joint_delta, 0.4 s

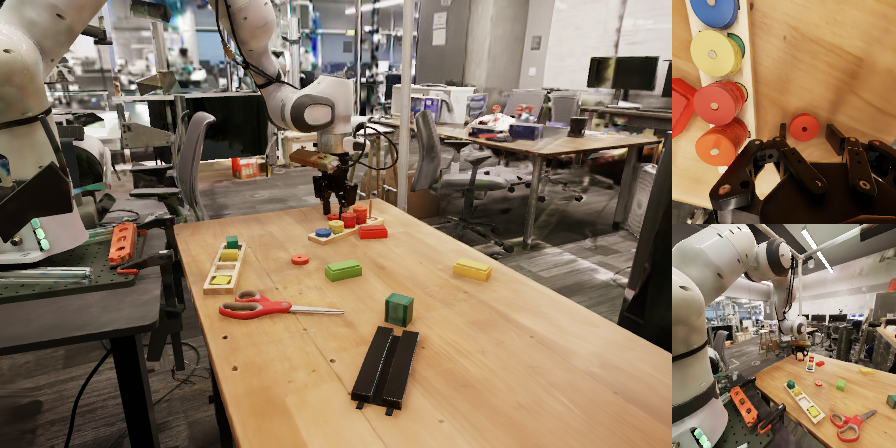R joints 10 44 5 -105 -4 149 -14, 617 161 12, 0 0 -100, -51 86 0, 50. Camera 329 -934 389, 24 91 -34, 97 -26 0

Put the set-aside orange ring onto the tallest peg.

R496496501493498502495473
